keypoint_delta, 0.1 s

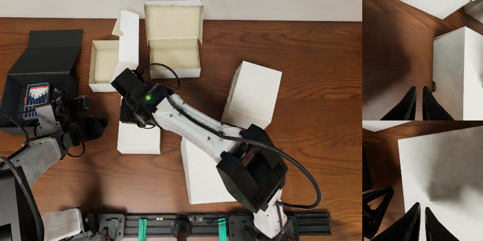R -125 701 254, -39 91 16, 92 39 2, 4. L -224 749 247, 44 74 51, 85 -52 2, 6. Camera 790, 3 94 33, 100 -3 0

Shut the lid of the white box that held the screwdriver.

R504517498511505499503501499 L504504495501502496510498497
